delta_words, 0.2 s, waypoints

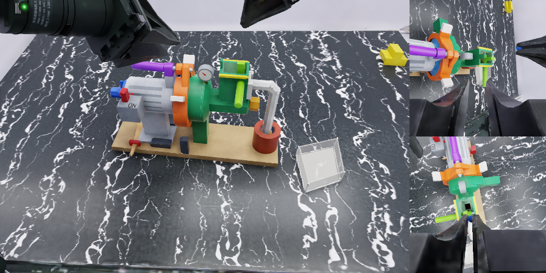R 56 205 419, -73 63 26, 33 -1 94, 8. L -62 219 375, 54 45 71, 71 -69 -11, 25. Camera 483, -1 74 67, 100 2 0

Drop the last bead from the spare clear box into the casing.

R left 19 down 42 near 8 tipnear 1 ccw 9 tipleft 1 close 8 L away 1 tipaway 0 close 1
